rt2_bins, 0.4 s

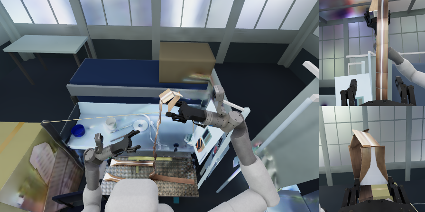R 324 -97 730, 2 96 28, 100 -2 -1, 50. L 322 35 519, 13 -86 49, -99 -14 2, 72. Camera -57 -58 1140, 69 -1 -72, 1 -100 2

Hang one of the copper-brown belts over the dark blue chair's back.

0 128 128 128 128 128 128 224 118 107 190 118 126 107 0
